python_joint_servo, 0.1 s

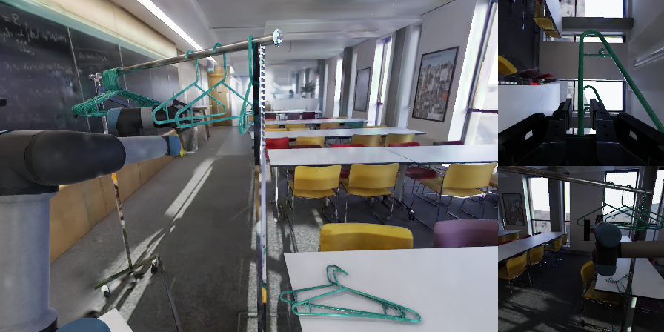R joints -135 -73 81 -185 -160 -88, 496 362 647, 91 -41 -2, 2 1 100, 22. Camera 37 -504 723, 61 74 -28, 77 -64 -3
arm.servo_j([-2.353, -1.267, 1.409, -3.232, -2.786, -1.536])
arm.gripper.move(0.022)

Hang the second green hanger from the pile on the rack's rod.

arm.servo_j([-2.345, -1.263, 1.402, -3.226, -2.795, -1.533])
arm.gripper.move(0.023)
